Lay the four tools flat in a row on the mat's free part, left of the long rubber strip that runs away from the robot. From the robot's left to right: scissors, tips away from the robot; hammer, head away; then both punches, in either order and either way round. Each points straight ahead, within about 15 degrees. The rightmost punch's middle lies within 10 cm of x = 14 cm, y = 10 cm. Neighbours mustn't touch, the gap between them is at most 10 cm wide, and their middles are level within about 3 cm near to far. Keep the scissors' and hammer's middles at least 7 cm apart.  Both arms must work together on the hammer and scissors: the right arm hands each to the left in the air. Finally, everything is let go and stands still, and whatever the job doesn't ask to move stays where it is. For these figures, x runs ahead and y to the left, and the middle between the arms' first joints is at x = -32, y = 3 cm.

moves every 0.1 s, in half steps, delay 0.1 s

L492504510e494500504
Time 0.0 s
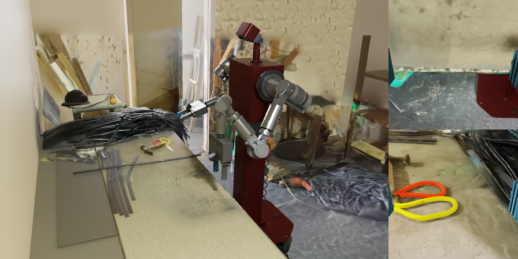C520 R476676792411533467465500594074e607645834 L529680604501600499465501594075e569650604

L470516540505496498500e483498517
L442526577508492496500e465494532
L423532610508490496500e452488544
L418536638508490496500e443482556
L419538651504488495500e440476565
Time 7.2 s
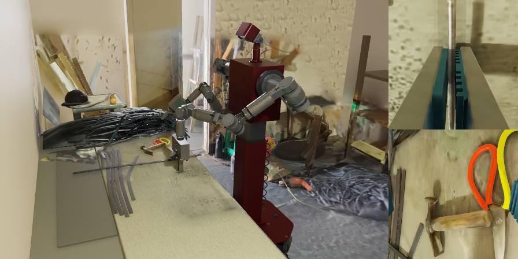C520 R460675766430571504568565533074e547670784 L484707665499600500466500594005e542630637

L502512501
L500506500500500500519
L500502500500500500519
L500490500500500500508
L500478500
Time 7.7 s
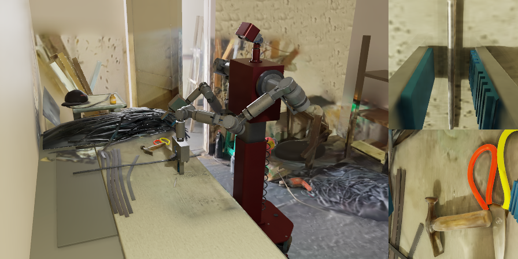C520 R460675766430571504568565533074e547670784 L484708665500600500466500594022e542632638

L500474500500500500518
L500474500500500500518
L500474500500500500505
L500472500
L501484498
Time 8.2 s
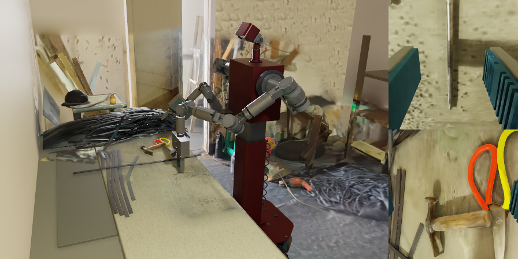C520 R460675766430571504568565533074e547670784 L484701666500600500466500594040e542630637

hold
hold
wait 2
R499502497e499500502
R496506492494502498500e494502504
R492510486488506498500e488502504
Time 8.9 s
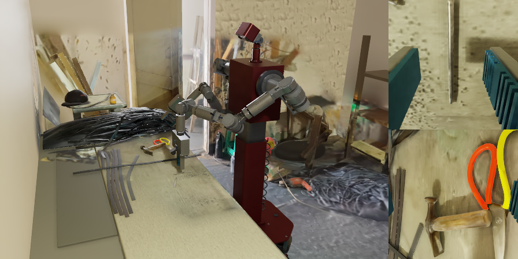C520 R460675765430572503569565532074e547670784 L484700665499600500466500594040e541630637

R489516483484508496500e483502506
R487520478479510492500e478502509
R484524475476514491500e471500509
R484526475474518490500e468500512
R484530475471520487500e465500515
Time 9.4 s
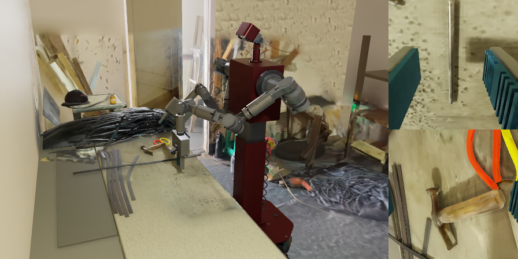C520 R456681759436576496576565508074e540670786 L484700665499600500466500594040e541630637

R482530474469522485500e461498513
R484530475468524482500e458496515
R485530477467526479500e458496515
R486528480470530478500e458494515
R488526481470532478500e458492516
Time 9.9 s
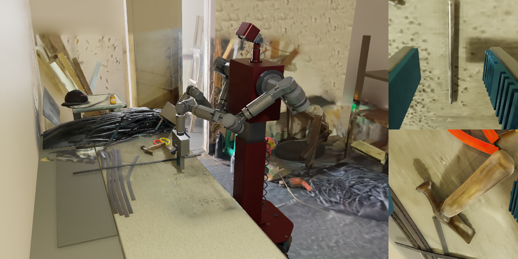C520 R453689753446583487583549474074e531669790 L484700665499600500466500594040e541630637

R489524483470532476500e462492518
R492520486473530475500e462490516
R493514489474530478500e465490515
R493512491476530478500e469492514
R495510492480526480500e472490511
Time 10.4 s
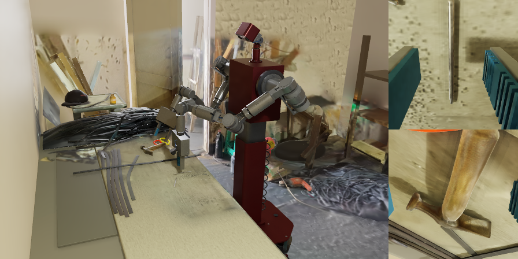C520 R451695749460589478577520440074e522667794 L484700665499600500466500594040e541630637

R496506492483522481500e475490510
R498504495487518484500e480492508
R497500497491514490500e487494506
R499500497496508494500e492496504
Re497498501
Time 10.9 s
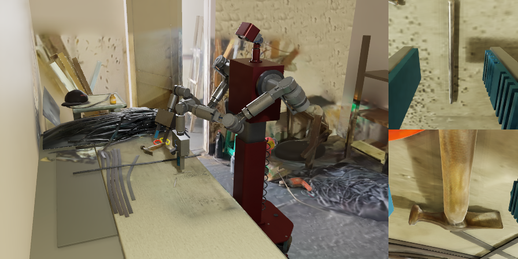C520 R450696747468591473567501426074e516665796 L484700665499600500466500594040e541630637

hold
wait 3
L498500495500494500500e500498500
L492498480500480500500e499496496
L484498462500462500500e499494491
L479498446499446502500e498494487
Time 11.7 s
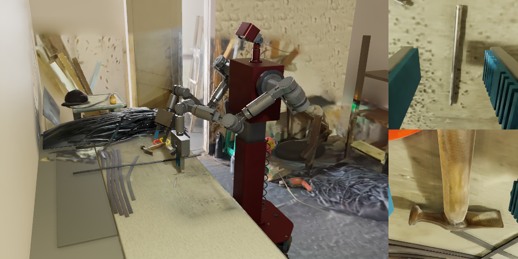C520 R450696747468591473566501425074e516665796 L483700661500600500452500588040e541629636

L478496432499436502500e501494481
L481498425500430500500e499490480
L483498424500426500500e499490480
L487498425500428500500e501492479
L492498433500434500500e501492479
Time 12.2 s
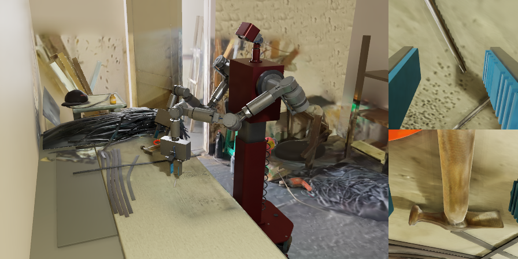C520 R450696747468591473566501425074e516665796 L479700642500600500408500539040e541627631

L495498443500444500500e502494482
L499500457502458501500e502498488
L499500474502476501500e503500492
L499500491500492500500e499498497
hold
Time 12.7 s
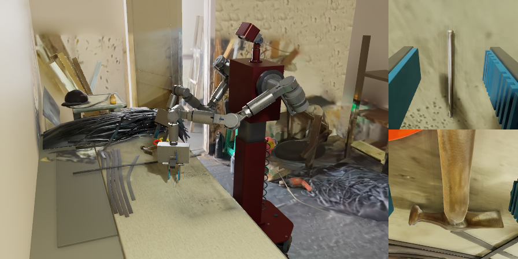C520 R450696747468591473566501425074e516665796 L478700632500600500400500507040e542626628

hold
hold
hold
R497506497500500500474 L501504504500500500479
R495512492500498500474 L501510509500500500479
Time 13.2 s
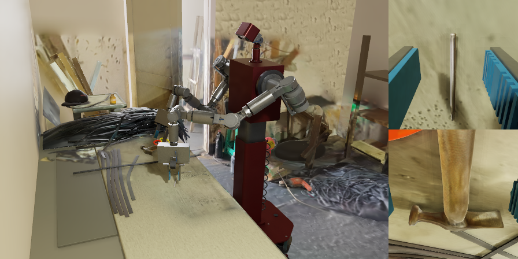C520 R450696747468591473566501425066e516665796 L478700632500600500400500507034e542626629

R493516489500498500490 L502514513500500500492
R493518489500498500500 L500518517
R495520490e495500513 L500518517
R495520490500498500500e495500515 L501516515
R495522496 L502518513e498498499
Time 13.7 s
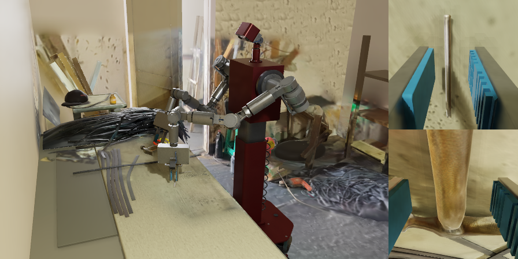C520 R448701744469591472568501426050e516665797 L477703637499600501400499507022e541627630

R499524497 L501518515e499496497
R501524498 L502520507
R500522500 L501520503
R500514500 L499512502
R500508500 L499508502
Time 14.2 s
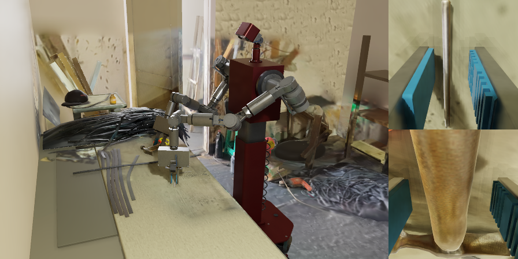C520 R448706743469591472568500427050e517666799 L478708639500600500400500507022e541627631

R500508500 L500508500
R500504500500498500460 L500504500500502500479
R500502500500498500460e497500509 L500500500500502500479
R500500500500500500473
R499500502500500500477
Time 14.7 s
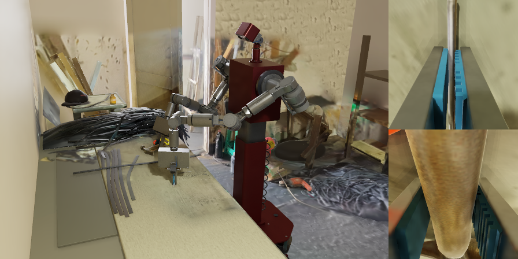C520 R448707743469591472568501427024e517666800 L478709639499600500400499508004e541627631

R500500500500500500477
R500500500500500500477
R500488500 L500490500
R500476500 L500478500
R500472500 L500474500
R500472500 L500474500e498486482
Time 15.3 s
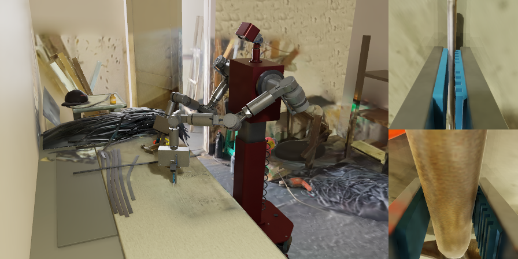C520 R448704744470591473568501427024e515665799 L478706639500600500400500508004e541627630

R498472499 L500474500e497484480
R498472499 L501474498
R500482500 L501484498
R500494500 L500496500
hold
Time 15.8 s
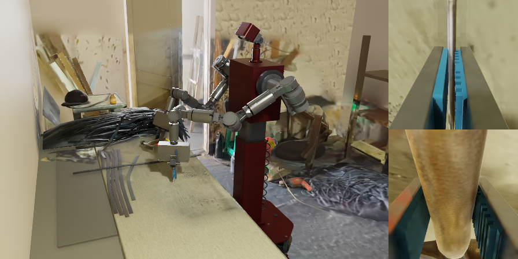C520 R448699745469591473568501427024e513664799 L478701639500600500400499508004e541625628

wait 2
L502500501500504500497e500500500
L502500507500516500497e500504500
L505500517500532500497e502506501
L508500524500546500497e504512499
L512502530500556500497e505516498
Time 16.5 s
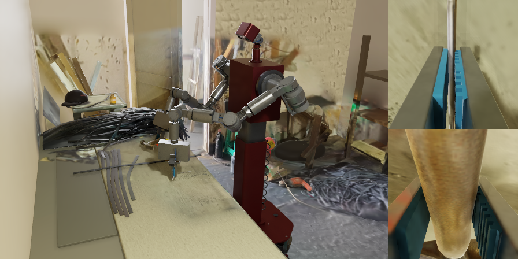C520 R448699745469591473568501427024e513664799 L478700642499600500405499530004e541626628

L515502533497562501497e508518496
L520504537498566499497e508518496
L524506539501568498497e507518498
L525504537500566500497e508518496
L526504533500560500497e508518496
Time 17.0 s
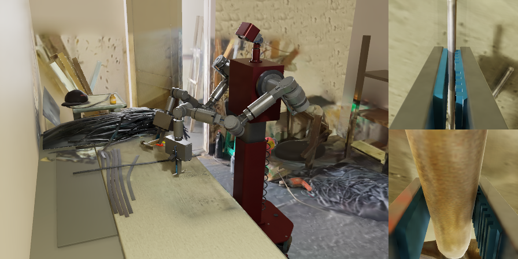C520 R448699745469591472568501427024e513664799 L483701651498600500440499580004e543629628

L524504528501552498497e506514500
L518504521501538498497e504508501
L512502515500522500497e503504499
L506502507500508500497e501502498
hold
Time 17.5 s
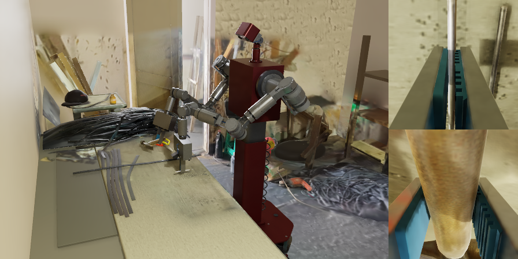C520 R448699745469591472568501427024e513664799 L487702656499600500465499594004e544632627

hold
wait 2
L500510500
L500518500
L500522500
L500522500e507522515
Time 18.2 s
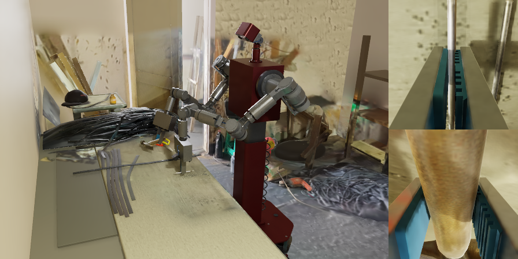C520 R448699745469591472568501427024e513664799 L488705656500600500465500594004e544633628

L500518500e508522518
L502514501
L500512500
L500506500500502500519
L500500500500502500519
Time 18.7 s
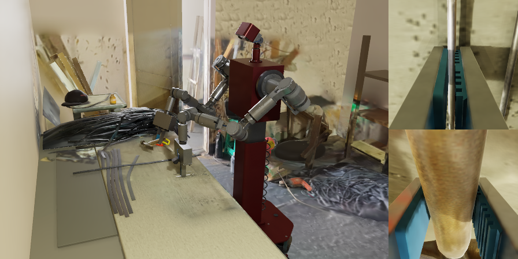C520 R448699745469591472568501427024e513664799 L488708656500600500466500594009e545636630

L500488500500500500508
L500478500
L500474500500500500531
L500472500500500500531
L500472500500500500509e498498506
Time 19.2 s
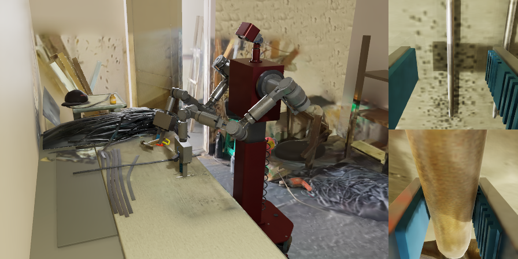C520 R448699745469591472568501427024e513664799 L488704656500600500466500594048e545635630

L498474499e498496506
L500486500500470500500
L500494500500442500500
L499500502500426500500
L500500500500416500500
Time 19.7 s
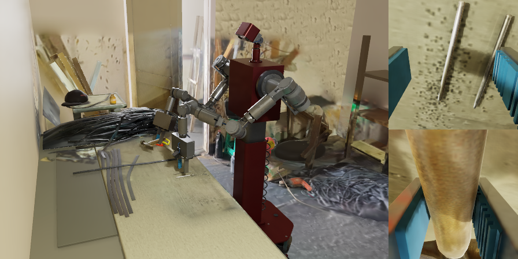C520 R448699745469591472568501427024e513664799 L487700656499600500433499575053e545635631

L500500500500422500500
L500500500500432500500e499498497
L500500500500464500500e497494490
hold
hold
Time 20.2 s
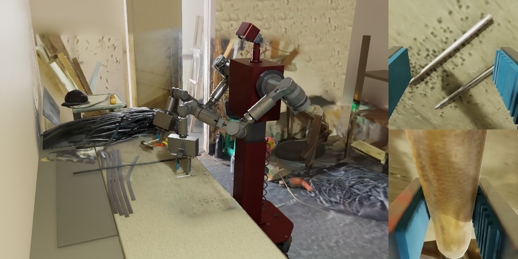C520 R448699745469591472568501427024e513664799 L488700656500600500407500536053e545636632

hold
L500496506500498500500e498498499
L497484520504490501500e494488500
L495470537506482502500e490478498
L497460550508476501500e485468501
L502454554509474499500e483464500
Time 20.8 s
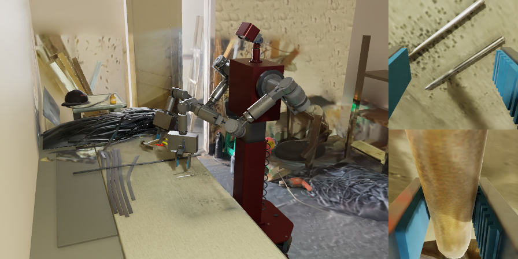C520 R448699745469591472568501427024e513664799 L487696662499600503403499526053e544633632

L506454553507474498500e482462502
L508460548505476498500e486466503
L510470536503480497500e489472502
L507482522503488499500e494482500
L502492507e497492501
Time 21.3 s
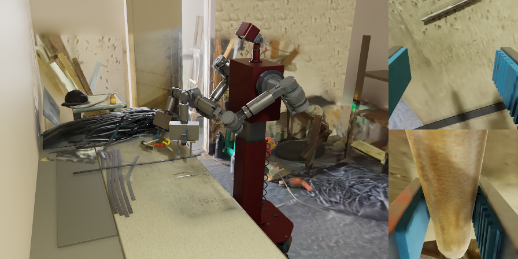C520 R448699745469591472568501427024e513664798 L489686674500600509400500504053e540625632

hold
hold
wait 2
R506498479498494499490e498498495
R524492428497478501490e490488481
R553484368495458502490e481478465
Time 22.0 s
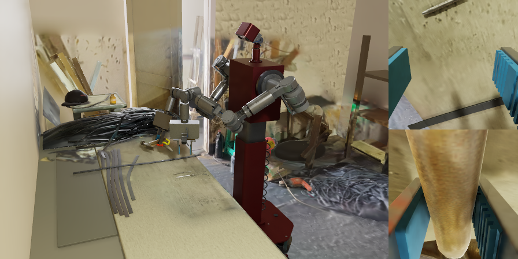C520 R450699738471591469573500432024e512662796 L489686674500600509400499504053e540625632

R583480332495444502490e475468452
R607482324497438501490e474458444
R623488338499438502490e475454440
R623496366502444501490e480454444
R609504401504452499490e484456450
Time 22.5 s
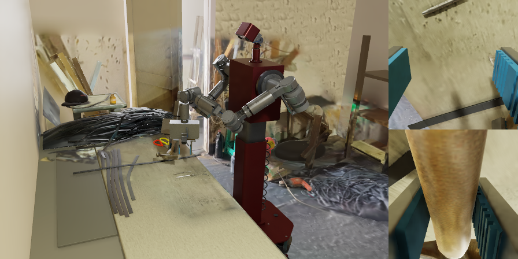C520 R478695695491590457598500480024e507653784 L489686674500600509400499504053e540625632

R581506436504466501490e488466462
R549504465504480501490e495480479
R517502487502492501490e497490490
hold
hold
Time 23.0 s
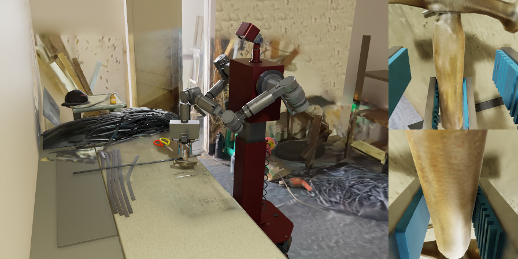C520 R490697686498591459600501497024e504647777 L489686674500600509400499504053e540625632

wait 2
R499488502
R499476504
R499472504
R499474504
R499472504 Le502508511
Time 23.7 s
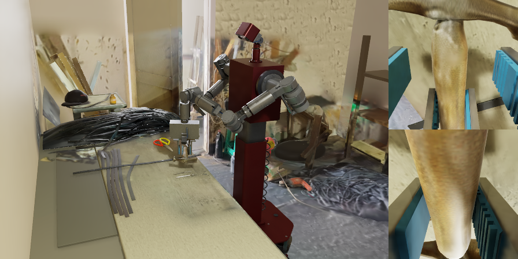C520 R489691687498591459600501497024e503645777 L489686674500600509400499504053e540625633

R499472502e480480503 Le502510513
R497472501e480478501
R497472501
R500484500 L500500500500500500460
R500496500 L500500500500500500460
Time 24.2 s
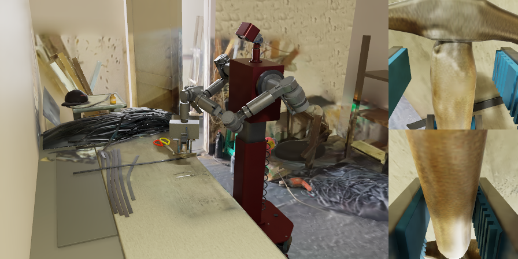C520 R489685688498591459600501497024e500642777 L489685674499600509400499503031e540626633

L500500500500500500470
L500500500500500500476
L500500500500500500476
L500500500500500500476
R500500500500502500515
R500500500500502500515
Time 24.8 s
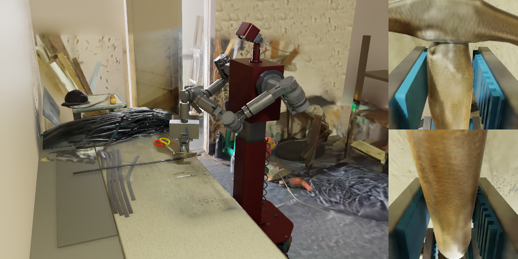C520 R489685688498591459600501496030e500641777 L489685674499600509400499503026e540626633

R500488500500500500508
R500476500
R500484500
R500486500
R500482500
